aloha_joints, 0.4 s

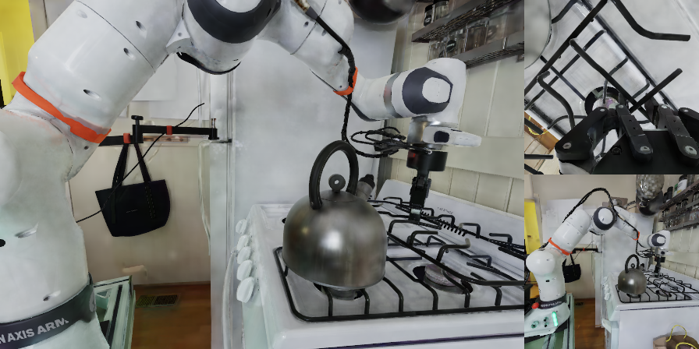R joints 0 38 -7 -75 4 108 53, 710 -68 108, -7 0 -100, 87 48 -6, 31. Camera 159 -394 290, 41 90 -17, 91 -41 3
[-0.005, 0.666, -0.123, -1.311, 0.065, 1.893, 0.931, 0.35]

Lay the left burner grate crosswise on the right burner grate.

[-0.093, 0.741, -0.132, -1.178, 0.095, 1.804, 0.870, 0.00]
